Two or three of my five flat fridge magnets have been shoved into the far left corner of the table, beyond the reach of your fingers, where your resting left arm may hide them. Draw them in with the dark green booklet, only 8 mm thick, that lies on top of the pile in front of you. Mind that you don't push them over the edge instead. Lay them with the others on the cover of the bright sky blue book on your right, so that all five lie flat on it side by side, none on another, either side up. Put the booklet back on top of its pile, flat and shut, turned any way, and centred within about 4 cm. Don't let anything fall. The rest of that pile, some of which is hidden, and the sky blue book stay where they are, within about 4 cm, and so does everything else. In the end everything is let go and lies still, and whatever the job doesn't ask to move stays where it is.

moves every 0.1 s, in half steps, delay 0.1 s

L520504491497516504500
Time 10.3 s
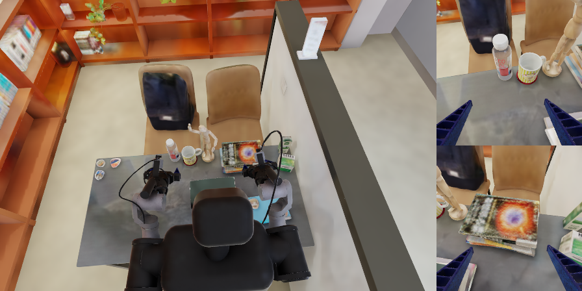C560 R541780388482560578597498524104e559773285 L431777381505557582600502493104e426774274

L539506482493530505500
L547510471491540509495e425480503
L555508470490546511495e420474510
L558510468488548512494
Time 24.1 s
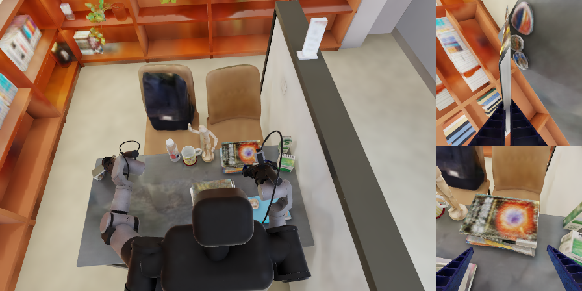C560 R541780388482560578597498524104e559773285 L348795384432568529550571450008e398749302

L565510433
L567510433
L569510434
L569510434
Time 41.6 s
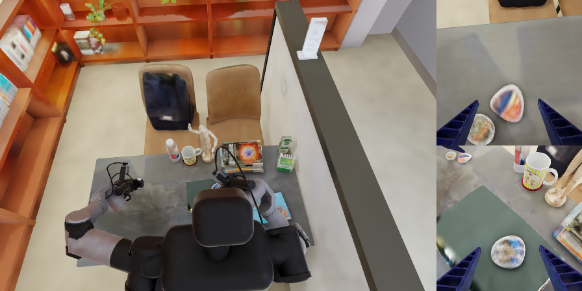C560 R492789360442571541558500581083e570769294 L377821382500577564600500499085e377717293

hold
hold
hold
R498516498503490507500 L498534498
R496530497508480513500 L495566495
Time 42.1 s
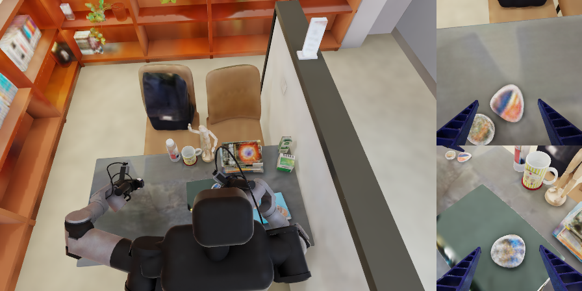C560 R491790360439568540555500584083e573769292 L377822383500576565600501499085e377719293

R506544499506480511500 L497570491
R504544499506480511500 L494550497
R504540501503490507500 L498526500500498500463
R508536501 L500512498500500500463
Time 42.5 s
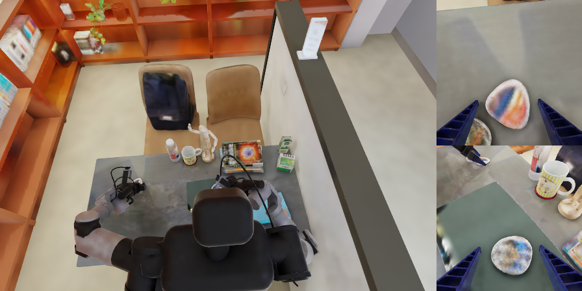C560 R492798360429562534543500590083e578768287 L377833382500577564600500499073e380727295

R502518500500500500466 L498502500500500500477
R500510500500498500466 L500504498500500500488
R498504500500500500479 L502504498500500500488
R500502500500500500488 L502504498500500500488
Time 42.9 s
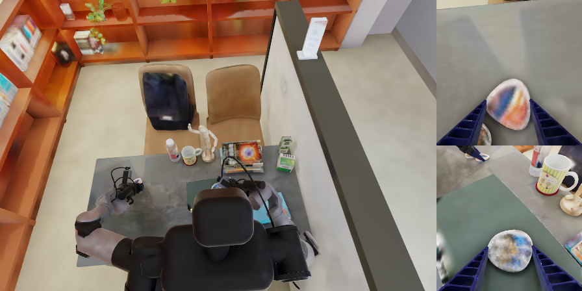C560 R492800360429561534543501590061e579768286 L377833382500576565600501499062e380726294

R502502498500500500488 L502472498
R502502498500500500488 L501440496
R502470500 L497448504
R502438500 L503482505
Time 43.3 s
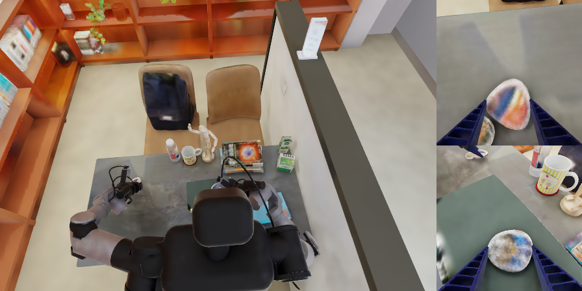C560 R492799359429562533543502590061e579768286 L376826382500576565600501499062e378723293

R497446506
R497480504
hold
hold
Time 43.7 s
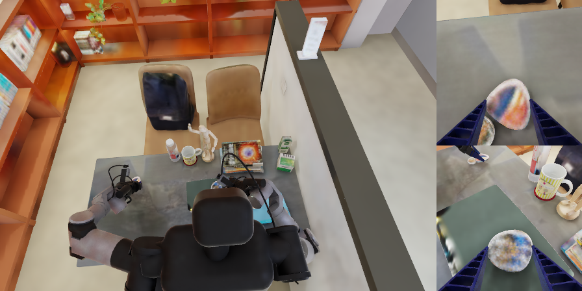C560 R492793359429562534543501590061e580767286 L377826382500576565600501499062e377721292

R540500504500516500490 L533482495500504498490
R580502506500532500490 L564464492500508498490
R618508508500546500490 L595446486500512498490
R632506510500552500490 L610440481500514500490
R640514499500554498490 L620436480500514498490
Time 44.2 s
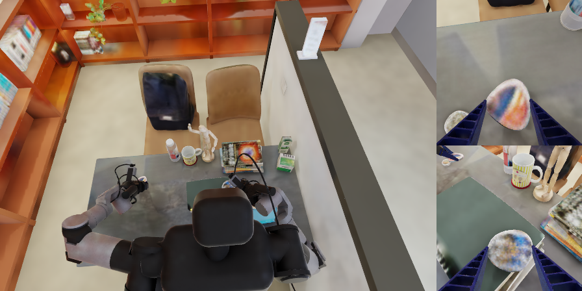C560 R517794362445562556572500570061e582764267 L397815378505577564600500491062e375717289

R637518491500554500490 L618436480500514498490
R616540455500546502490 L616434482502516500490
R598556428500538500490 L618432484502516500490
R576574402496528499490 L620436482502516498490
